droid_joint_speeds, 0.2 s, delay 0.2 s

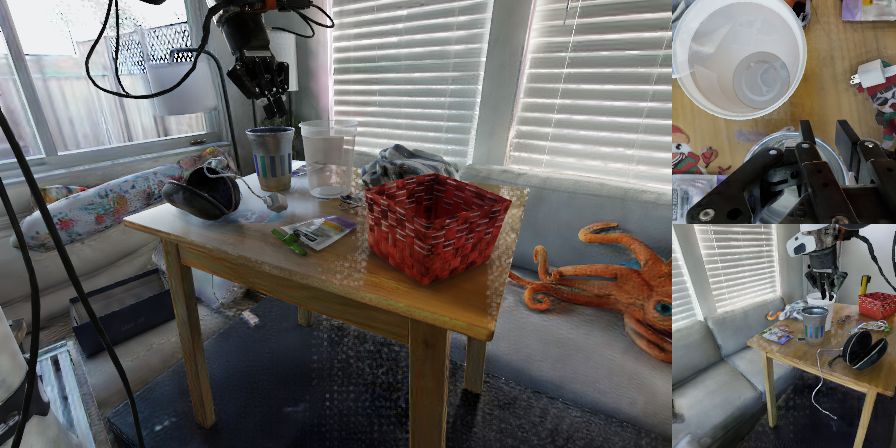R joints 11 -6 17 -114 -22 103 -65, 490 156 164, 11 -38 -92, -98 -17 -5, 24. Camera 102 -429 226, 62 68 -39, 73 -68 -2

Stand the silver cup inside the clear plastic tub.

[0.02, -0.16, -0.09, -0.16, 0.42, 0.20, -0.19, 0.73]
